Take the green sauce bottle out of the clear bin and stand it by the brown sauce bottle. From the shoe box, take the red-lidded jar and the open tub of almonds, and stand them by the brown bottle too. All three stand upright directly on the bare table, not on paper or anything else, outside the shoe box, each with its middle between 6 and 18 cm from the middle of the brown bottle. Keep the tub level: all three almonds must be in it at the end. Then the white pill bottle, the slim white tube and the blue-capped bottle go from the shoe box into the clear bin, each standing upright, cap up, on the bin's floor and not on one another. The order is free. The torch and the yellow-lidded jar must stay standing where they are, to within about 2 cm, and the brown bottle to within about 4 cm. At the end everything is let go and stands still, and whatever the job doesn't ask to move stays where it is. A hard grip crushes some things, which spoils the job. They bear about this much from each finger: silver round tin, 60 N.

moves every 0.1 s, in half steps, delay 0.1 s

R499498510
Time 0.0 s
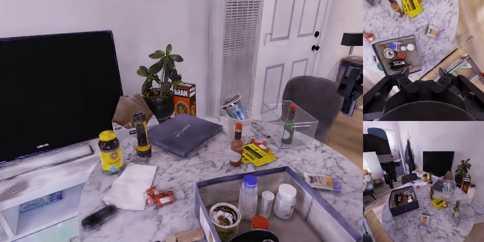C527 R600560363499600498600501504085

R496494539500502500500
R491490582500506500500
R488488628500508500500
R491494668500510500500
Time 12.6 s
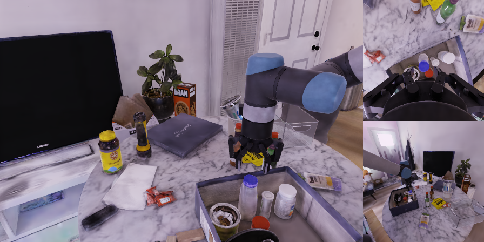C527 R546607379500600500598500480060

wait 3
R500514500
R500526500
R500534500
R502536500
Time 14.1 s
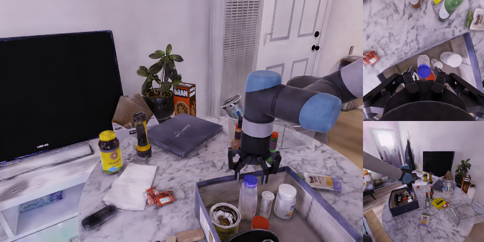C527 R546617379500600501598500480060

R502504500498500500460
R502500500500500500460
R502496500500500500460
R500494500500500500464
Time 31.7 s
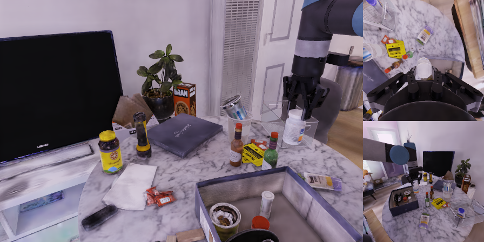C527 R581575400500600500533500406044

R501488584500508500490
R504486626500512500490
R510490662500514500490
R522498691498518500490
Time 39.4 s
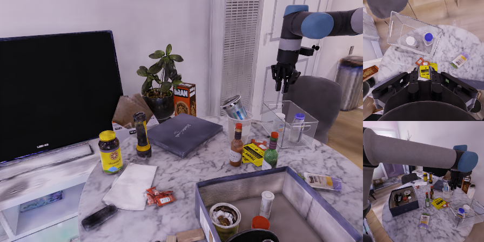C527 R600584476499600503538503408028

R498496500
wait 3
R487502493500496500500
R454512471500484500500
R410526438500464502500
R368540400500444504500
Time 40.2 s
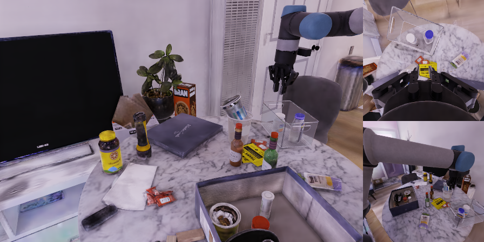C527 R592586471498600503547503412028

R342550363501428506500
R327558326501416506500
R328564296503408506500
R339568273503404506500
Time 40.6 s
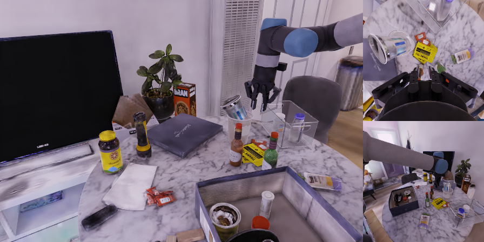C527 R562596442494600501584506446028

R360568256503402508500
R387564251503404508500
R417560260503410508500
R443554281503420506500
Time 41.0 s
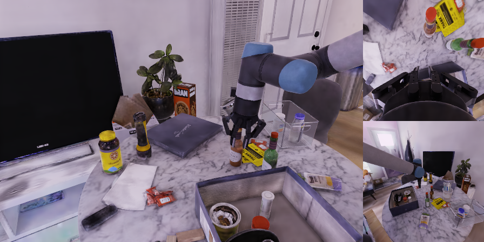C527 R540608397489599498599511504028

R467544313501432506500
R482532357501448506500
R494520410500468504500
R497510460500486502500
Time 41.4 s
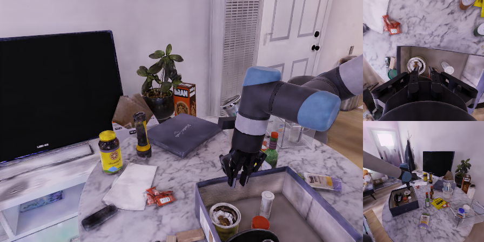C527 R535614371487599495592514536028

R501504490
hold
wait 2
R502514500
R502526500
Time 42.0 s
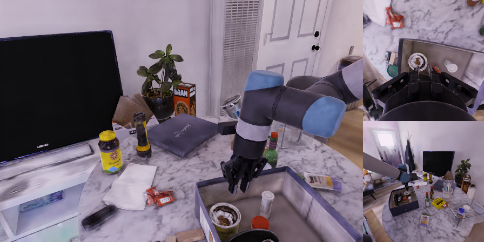C527 R535614367487599494590514540028

R500536500
R500536502
R502538500
R502538500
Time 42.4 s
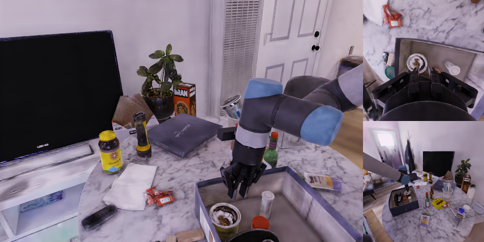C527 R535619368487599495590515540028

R502532500
R502532500
R502534500
R502540500
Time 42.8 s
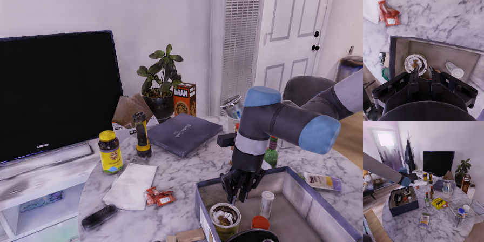C527 R535624368486599495590515540028

R502540500
R502540498
R502538498
R502532500
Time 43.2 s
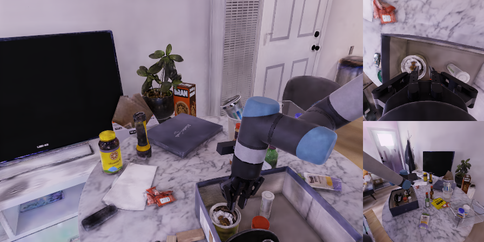C527 R534631368486599495590515540028

R502522498
R502512498
R502508498
R502506498
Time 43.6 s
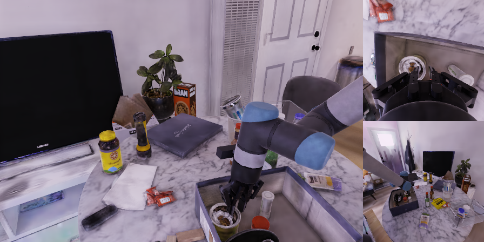C527 R534633368486599495590515540028

R502504498500500498472
R502500500500500498472
R502498500500500498473
R500496500500500500487
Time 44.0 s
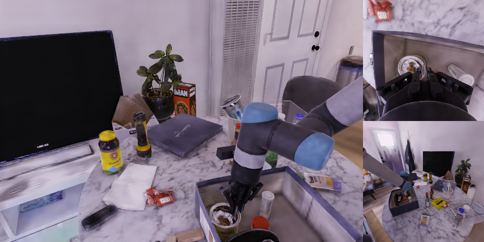C527 R535634367487599494591514540010

R500492500500500500493
R498490502500500500493
R498442502500500500493
R498396502
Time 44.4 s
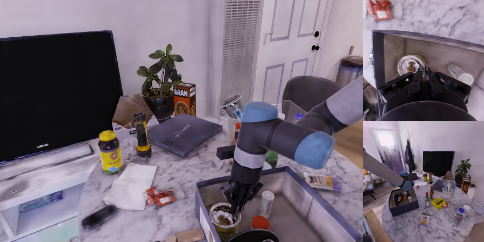C527 R535632367488599494591514540007

R498360502
R496362502
R493368525
R491374543
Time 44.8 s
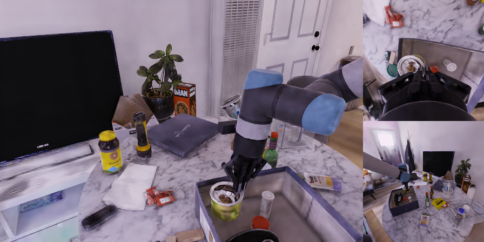C527 R535611367488599494591513540007

R486392576502496502493
R484408594502494502493
R488446572500494502493
R495476531
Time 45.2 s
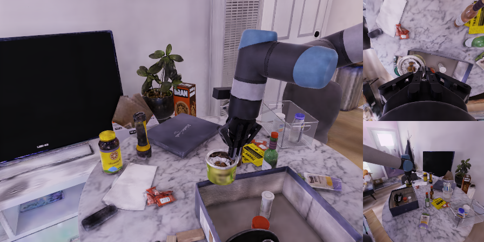C527 R532591382488599494589514543007

hold
R500496502
R500496504
R500496504
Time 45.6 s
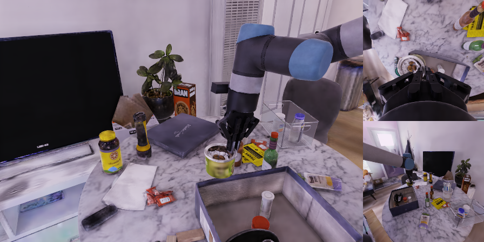C527 R532591382487599493589514543007

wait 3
R494504517
R479522563502496500493
R462550623502492500493
R452584677500488500493
R457614704500486500493
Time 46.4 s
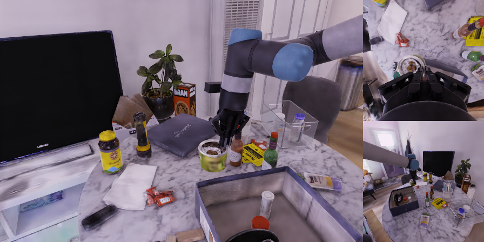C527 R528596396488599494588514546007

R467636711500486500493
R484642693500488498493
R495628654498490498493
R503590596498492500493
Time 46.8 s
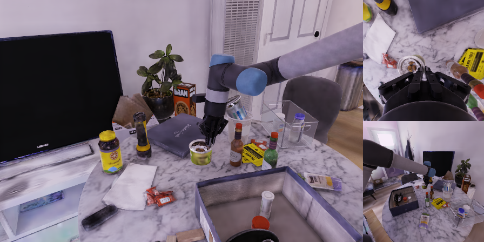C527 R522622436488599493583514553007

R505546542
R503516510
R500506500
R500506500
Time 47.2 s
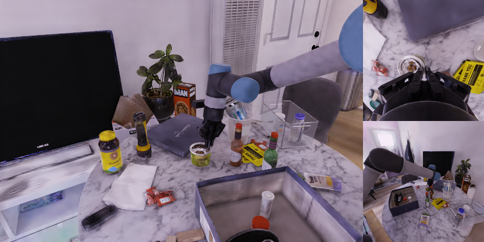C527 R523627442488599492582514555007

R500504500
hold
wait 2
R500514500
R500526500
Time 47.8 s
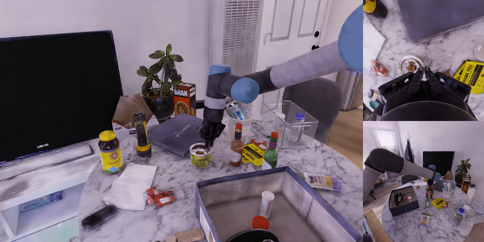C527 R523628442488599492582514555007

R500534500
R500528498
R502520498
R502514498
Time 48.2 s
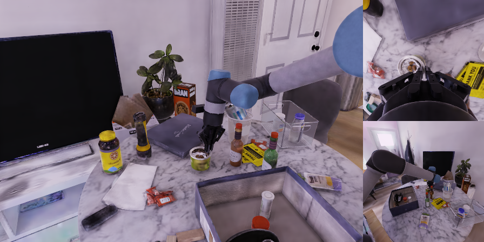C527 R522632442488599492582514555007

R502510498500500498519
R502506498500500498519
R500502498500500500519
R498502496500500500510
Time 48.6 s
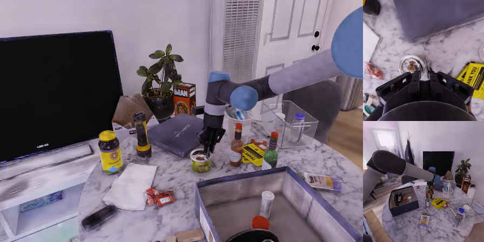C527 R523633442489599492582514555021

hold
hold
hold
hold
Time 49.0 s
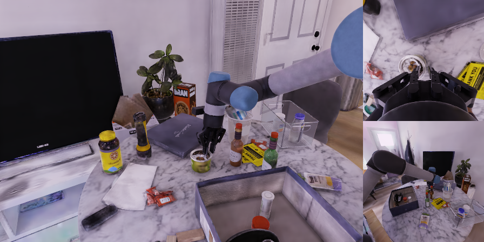C527 R523634442489599492582514555027

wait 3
R500454500
R500406500
R504374485500504500540
R509374473502508500540
R520390441504518498539
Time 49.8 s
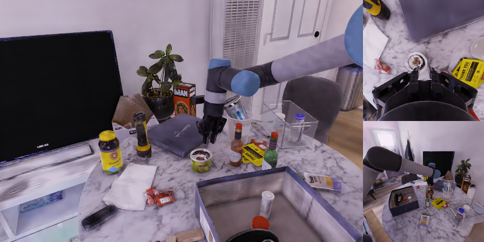C527 R524617439489599492584514553039

R525404421504522498527
R531418404504526498516
R529418404504526498505
R531420402504528496500
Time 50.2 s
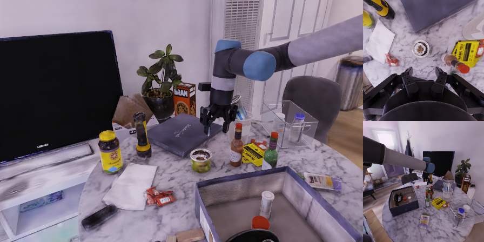C527 R528603425490599494590511542066

R531418402504528496500
R521446439504516498500
R507472475502506500500
R500494500
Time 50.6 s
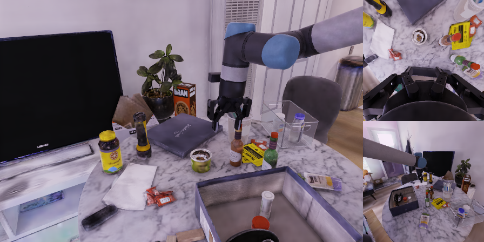C527 R533592411492600497595508529066

R500494500
R500496502
R500494502
R500494502
R500496502
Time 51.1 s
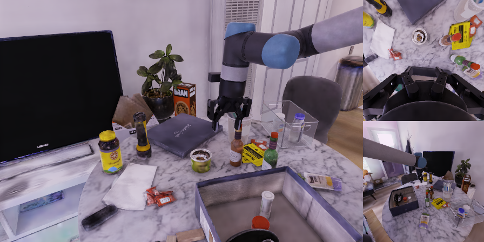C527 R533592411492600497595509529066

hold
hold
R501506490500504500500
R504532461500512498500
R509564418500524496500
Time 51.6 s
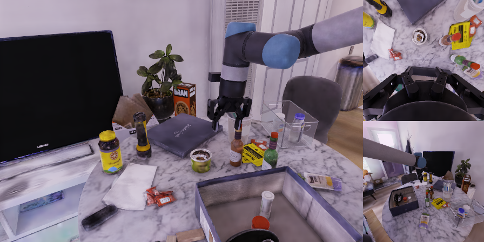C527 R533593410492600497596509528066

R520594377499534492500
R533608347499542492500
R547612332501544492500
R560606332501544492500
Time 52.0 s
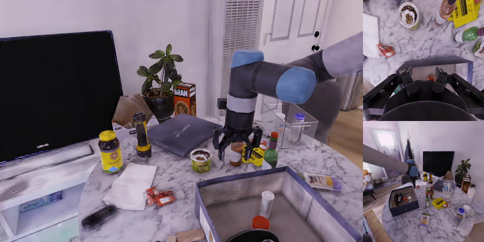C527 R538612383496600498600504502066

R565592348501540492500
R561570376501532494500
R541544419502520498500
R520518464502508500500
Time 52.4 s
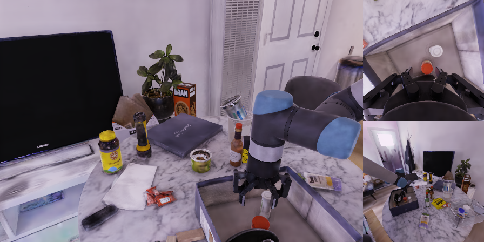C527 R548625362500600500598500482066

R505506489
hold
R502502496
R502502496
R502502496
hold
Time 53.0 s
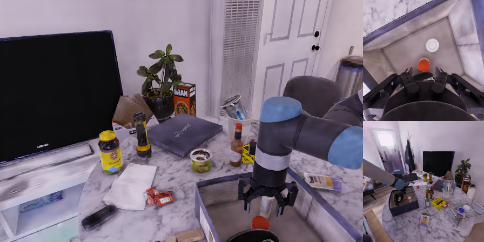C527 R550626359500600500598500480066

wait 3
R500512500
R500524500
R500534500
R500536500
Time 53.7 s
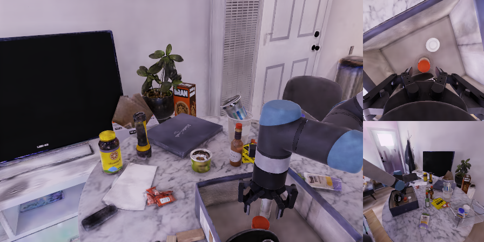C527 R550629359500600500598501480066

R500536500
R502536500
R502536498
R502536498
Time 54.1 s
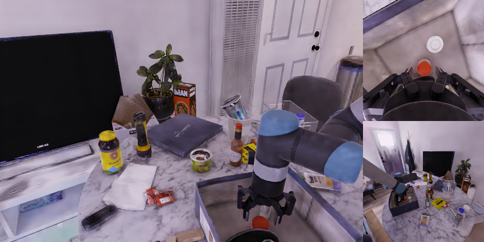C527 R550635359499600500598501480066

R500524500
R502514500
R502506500
R502506500
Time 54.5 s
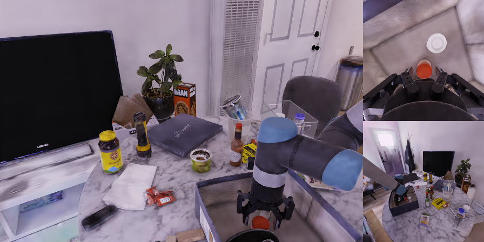C527 R550638359499600500598501480066

R500504500
R500502500498500498460
R500498502500500498460
R500496502500500500460
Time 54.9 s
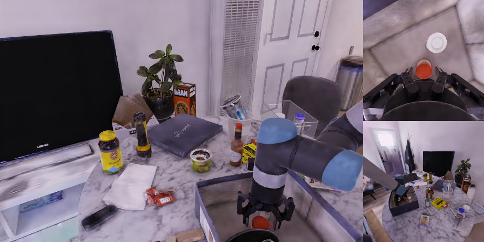C527 R550639359500600500598500480051

R500494502500500500460
R500492500500500500460
R498490502500500500460
R498442502500500502460
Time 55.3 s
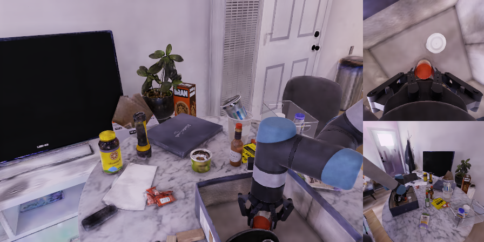C527 R550638359501600500598499480042

R498394502
R495360513502502502490
R493364523
R486382558502508500490
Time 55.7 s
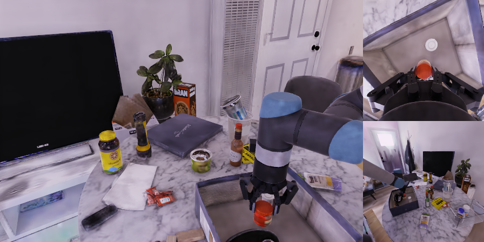C527 R550621359500600500598499480042

R479398585500512502490
R476412609500516502490
R476418609500516502490
R476422611500516500490
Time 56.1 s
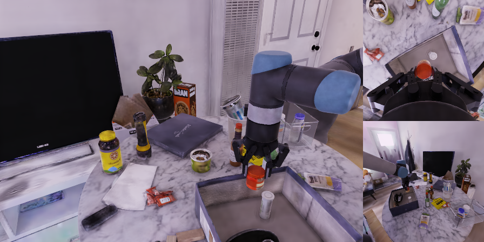C527 R546601377500600500596500472042

R476424611500516500490
R484452572500510500490
R494480533
R502500502
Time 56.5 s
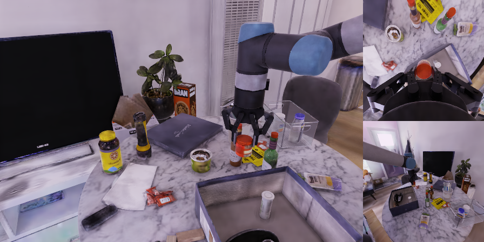C527 R542592390500600500594500466042

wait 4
R494518517500502500490
R482570552500508500490
R472638592500512500490
R472684612500516500490
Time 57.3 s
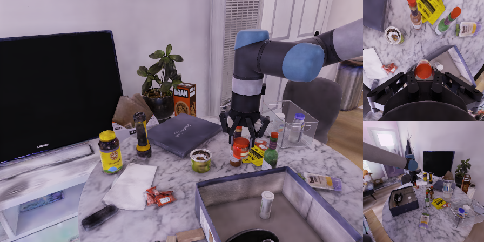C527 R540603398500600500593500462042

R481686601500514500490
R492638569500512500490
R498568532
R499518508
